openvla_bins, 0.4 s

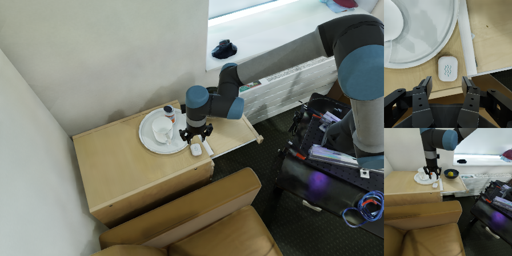R 17 50 1046, 1 54 84, 97 -19 12, 46. Camera 1042, 0 -55 -84

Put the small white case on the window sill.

129 148 159 128 128 128 199
